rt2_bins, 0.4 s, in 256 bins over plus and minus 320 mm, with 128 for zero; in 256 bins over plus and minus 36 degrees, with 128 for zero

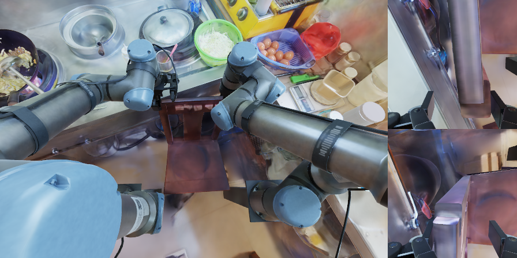R 422 -143 83, 1 0 -100, -100 -6 -1, 65. L 433 147 82, 0 0 -100, -100 5 0, 65. Camera 68 12 765, 32 -2 -95, -3 -100 2

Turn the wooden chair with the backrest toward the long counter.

0 127 126 128 126 129 125 68 129 126 128 128 128 124 68
